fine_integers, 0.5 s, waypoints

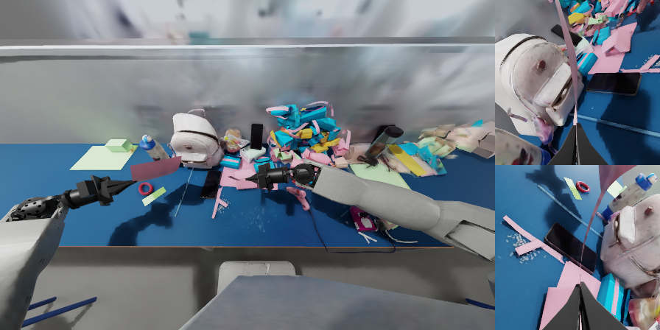R 442 57 165, 13 90 -42, 78 17 60, 1. L 407 478 205, 55 -80 -26, -78 -37 -50, 1. Base. Head 0 54. Camera 159 58 648, 59 0 -81, 0 -100 0
44214,5711,16465,-11268,-20830,-14207,81,40712,47801,20499,16721,-15892,17346,58,0,0,0,0,9470

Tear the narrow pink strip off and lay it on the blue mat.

41939,3614,14127,-11909,-22832,-14352,0,38474,52535,19292,18876,-17019,17390,0,1,0,-1,0,9456
